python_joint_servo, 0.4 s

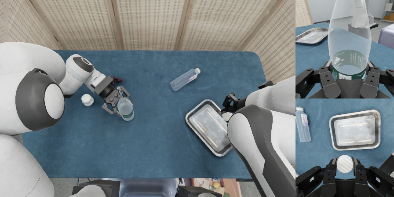R joints -2 -42 -3 -161 6 126 3, 344 -257 282, 13 11 -99, -81 -56 -17, 29. L joints 13 36 -5 -116 -40 91 113, 404 133 96, -55 -76 -34, -81 59 0, 59. Camera 153 17 873, 37 2 -93, 6 -100 0
right.servo_j([-0.036, -0.739, -0.051, -2.818, 0.102, 2.200, 0.052])
right.gripper.move(0.029)
left.servo_j([0.228, 0.621, -0.088, -2.027, -0.707, 1.588, 1.978])
left.gripper.move(0.059)

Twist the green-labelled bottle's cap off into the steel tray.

right.servo_j([-0.142, -0.623, -0.074, -2.803, 0.049, 2.231, 0.135])
right.gripper.move(0.000)
left.servo_j([0.230, 0.624, -0.089, -2.026, -0.705, 1.590, 1.980])
left.gripper.move(0.085)
